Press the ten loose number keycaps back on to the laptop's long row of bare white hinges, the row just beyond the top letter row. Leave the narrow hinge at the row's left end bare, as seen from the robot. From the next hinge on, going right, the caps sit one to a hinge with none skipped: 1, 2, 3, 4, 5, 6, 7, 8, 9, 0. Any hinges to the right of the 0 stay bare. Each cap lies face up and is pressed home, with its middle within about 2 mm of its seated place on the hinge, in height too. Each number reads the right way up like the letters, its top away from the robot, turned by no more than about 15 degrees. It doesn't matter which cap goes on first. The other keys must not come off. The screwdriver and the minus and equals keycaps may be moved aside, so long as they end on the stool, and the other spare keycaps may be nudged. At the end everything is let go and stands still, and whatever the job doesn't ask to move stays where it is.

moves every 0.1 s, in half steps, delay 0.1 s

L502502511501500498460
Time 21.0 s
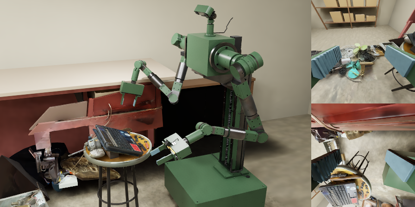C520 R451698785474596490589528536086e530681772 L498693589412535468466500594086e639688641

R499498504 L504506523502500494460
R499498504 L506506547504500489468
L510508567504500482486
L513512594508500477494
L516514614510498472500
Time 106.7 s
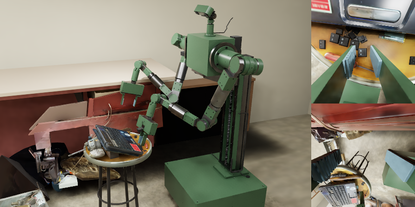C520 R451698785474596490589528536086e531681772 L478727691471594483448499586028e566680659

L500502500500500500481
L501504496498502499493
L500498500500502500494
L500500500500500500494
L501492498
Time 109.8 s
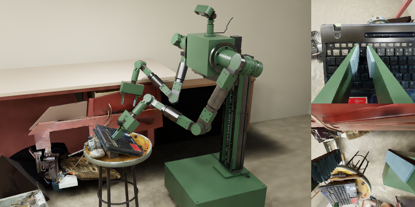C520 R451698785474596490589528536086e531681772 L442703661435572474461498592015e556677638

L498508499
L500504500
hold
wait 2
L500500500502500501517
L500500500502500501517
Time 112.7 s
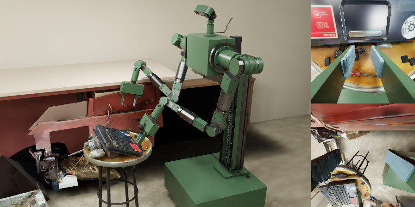C520 R451698785474596490589528536086e531681772 L474722689448584488466492594031e579686655

L501514504
L499512502
L500510500
L502506505e508500513
L505502510e508500518
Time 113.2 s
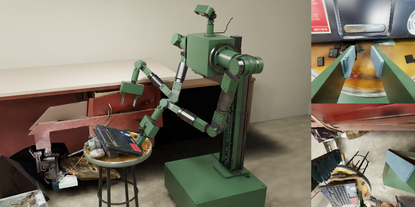C520 R451698785474596490589528536086e531681772 L474725690447584488467493594031e580686656

L508502520
L509502527
L509500522
L507500515
L504494508
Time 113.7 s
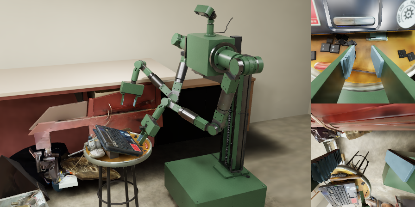C520 R451698785474596490589528536086e531681772 L475725695447584488467492594031e581686659

L501486503
L504490495501502492500
L504498489501502485500
L505504481500500477500e468486512
L509504476501500468500
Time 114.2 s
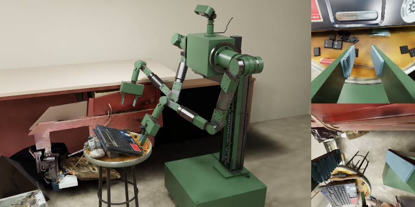C520 R451698785474596490589528536086e531681772 L478725693455589488467495594031e579685660

L504504482501500479500
L499508491502500490500
L501512498e482498474
L501512498e484502469
L499508497
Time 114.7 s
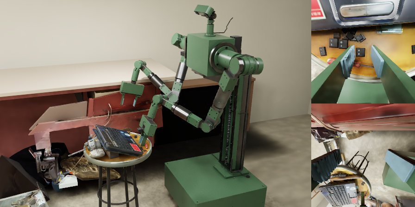C520 R451698785474596490589528536086e531681772 L479727691468594490466499594031e572682660

hold
L500500500500500500500
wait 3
L499500497500504500500
L498500495498508499500
L498502493498508499500
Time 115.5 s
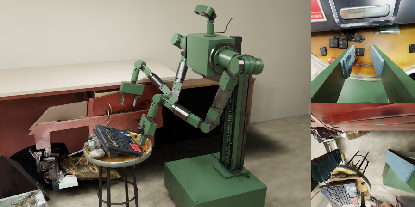C520 R451698785474596490589528536086e531681772 L479726691468594490468499595031e571682659

L498504493498506499500
L499506496e493502478
L500506500e494502481
hold
hold
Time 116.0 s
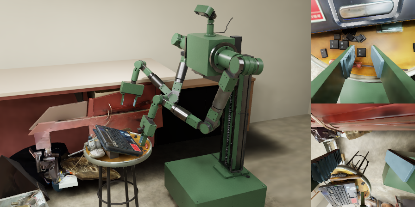C520 R451698785474596490589528536086e531681772 L479727690468594490471500596031e570683656

hold
hold
L500500500500502500477
L500500500500502500477
L500502500500502500491
L500500500502500501494
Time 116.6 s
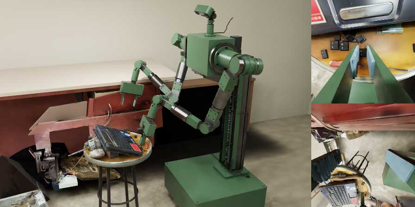C520 R451698785474596490589528536086e531681772 L478726690467594491471500596015e570683655

L500500500500500500494
L500500500500500500494
L500490500
L500480500
L499456497
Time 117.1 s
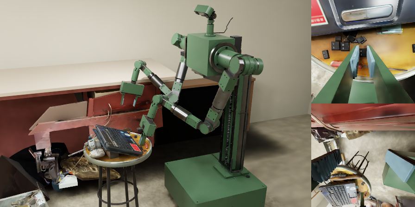C520 R451698785474596490589528536086e531681772 L478726690467594491471500596015e569682655

L496436499
L482426485497500508490
L470420470495498513490
L447436447495494519490
L428450429492492527490
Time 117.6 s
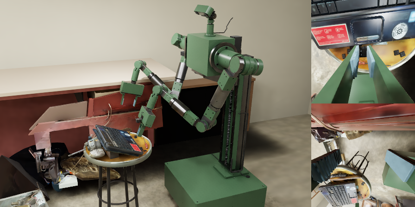C520 R451698785474596490589528536086e531681772 L474708685462592489470499595015e564680654

L422458416491492531490
L417460412491492531490
L426466422490492526490
L435470432491492524490
L448492449496494518490
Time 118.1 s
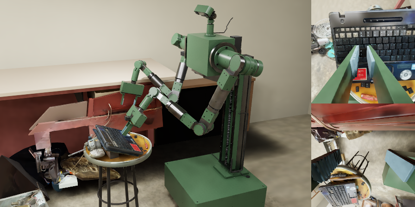C520 R451698785474596490589528536086e531681772 L452697663439576477463498593015e560679641

L460516462496498511490
L473520480498500506490
L486520491
L495510496
hold
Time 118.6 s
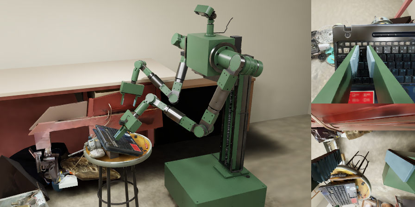C520 R451698785474596490589528536086e531681772 L445701658435572475462498593015e560679637

hold
hold
L496502499
L493506495499498502490
L493508495
L494508498
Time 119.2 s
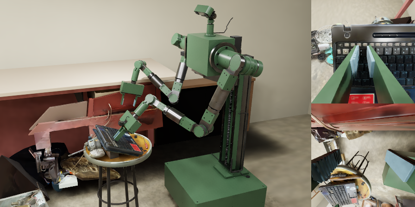C520 R451698785474596490589528536086e531681772 L444702658435572475462497592015e559679637

L494508498
L496508499
L496508499
L496508499
L498504499
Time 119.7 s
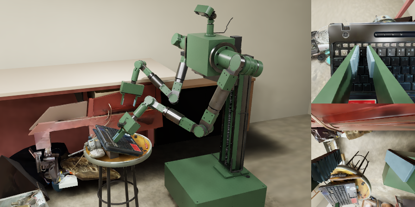C520 R451698785474596490589528536086e531681772 L443704657435571474462498592015e559679637

hold
hold
hold
L500500500502500501517
L500500500502500501517
L505490504500500500508
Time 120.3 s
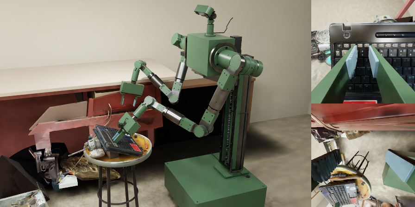C520 R451698785474596490589528536086e531681772 L443704656435571474461498592029e560679637

L508480507
L524474515
L540466525502502501500
L558492545504506499500
L571520557505508498500
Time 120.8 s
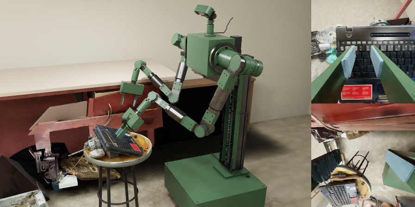C520 R451698785474596490589528536086e531681772 L449697661434571476463496593030e563681639

L589534572505510498500
L600540581505510498500e597538556
L589550571504510495500e599532561
L577564564506508496500
L546572538
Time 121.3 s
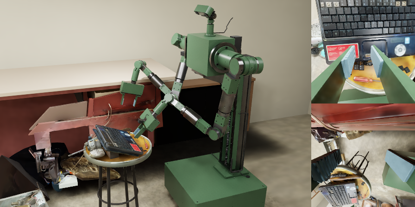C520 R451698785474596490589528536086e531681772 L472708680434574485471493595030e582688648

L524578517e556510522
L509556505e544506531
L503534503
L500514500
hold
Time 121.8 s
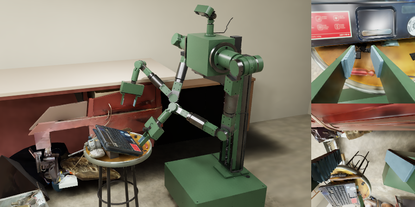C520 R451698785474596490589528536086e531681772 L477722684434574487472492596030e593691651

hold
hold
L494506504500502500500
L490512511
L493514508
L499514504e511498521
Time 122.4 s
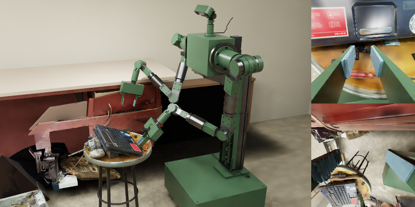C520 R451698785474596490589528536086e531681772 L476724685434574487473493596030e593690652

L500514500e515498523
L502512501
L502506505
L504504508
L505504517
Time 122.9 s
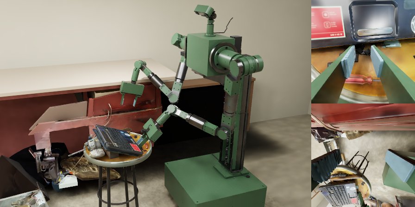C520 R451698785474596490589528536086e531681772 L474725685433573487473493596030e594690655

L506502524
L509504527e507496528
L509504527e508496531
L508502520
L504504512
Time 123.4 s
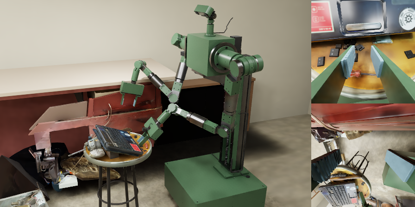C520 R451698785474596490589528536086e531681772 L476725691433573487473493596031e595689660

L504496506
L503486503
L502484501500500494500
L501484496501500492500
L500492489503500480500
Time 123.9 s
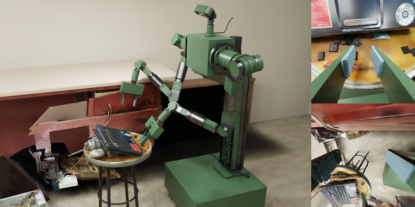C520 R451698785474596490589528536086e531681772 L478723692437576487473494596031e592688662

L502504482503502467500
L501506479505500462500
L499506478504500459500
L498500487504500472500e425484471
L498498493504500484500e442494449
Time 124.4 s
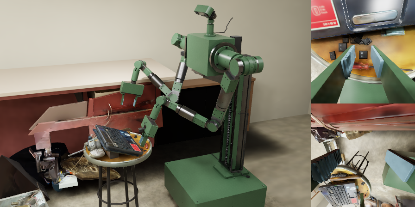C520 R451698785474596490589528536086e531681772 L478724687464593491472498596031e580684665

L497500490500502494500
L497498497
hold
hold
L504504506
L507506509498502499500
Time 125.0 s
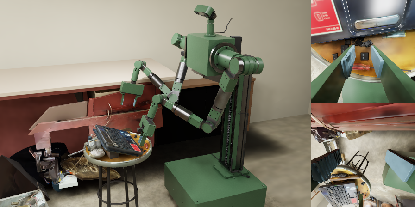C520 R451698785474596490589528536086e531681772 L478724686467594491473499596031e574683660

L505508508e490502475
L502510505e488502468
L500510500
L500510500
L500506500
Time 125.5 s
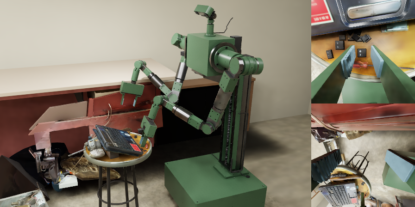C520 R451698785474596490589528536086e531681772 L479727688467594491474500597030e573684657

Le497500490
Le497500490
hold
hold
hold
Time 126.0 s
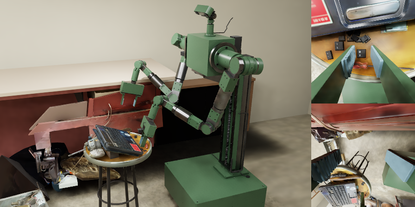C520 R451698785474596490589528536086e531681772 L479727688467594491474500597030e572684656

L498502499502500501478
L500502500502500501478
L502504494500500500493
L501500498500500500494
L501500498500500500494
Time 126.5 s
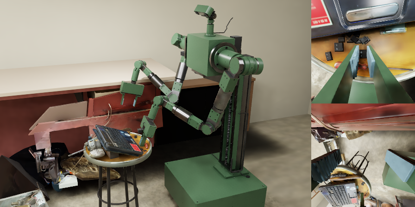C520 R451698785474596490589528536086e531681772 L479727688466594492474499597015e572684656

L500500500500500500494
L500492500
L500480500
L499454497
L499434497
L481424482498498506490e467486486
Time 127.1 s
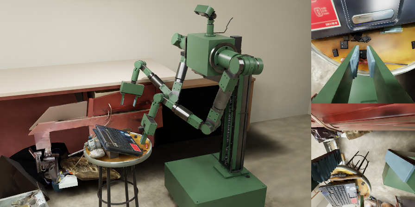C520 R451698785474596490589528536086e531681772 L480719687468594491474500597015e570683655

L467420467496496511490e460486475
L445430442494494521490
L428448423492492529490
L421454412491490531490
L419458407491490531490
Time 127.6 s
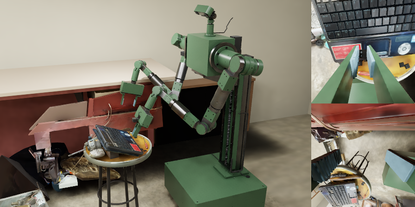C520 R451698785474596490589528536086e531681772 L467704674452587485469500595015e564681648

L426462418492492529490
L437466428493492525490
L449490447496494518490
L459512462496496511490
L473518480498498506490
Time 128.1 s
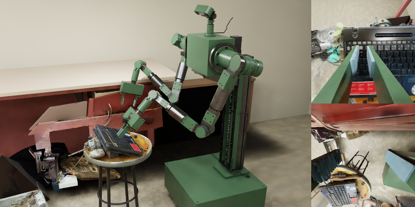C520 R451698785474596490589528536086e531681772 L448697654435572476462497593015e561680636

L484520490
L492510497
hold
hold
hold
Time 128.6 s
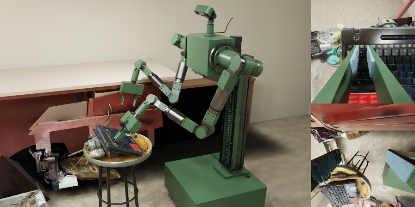C520 R451698785474596490589528536086e531681772 L446700653435572475462497592015e561680635

L498506499
L496510499
L494510498
L494510498
L496510499
L496508499
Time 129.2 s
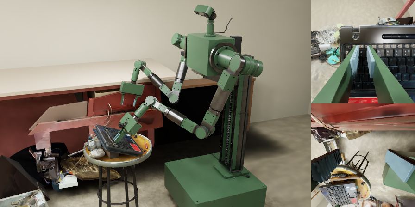C520 R451698785474596490589528536086e531681772 L445702653435572475462497592015e561680635

L496508499
L496508499
L497504501
hold
hold
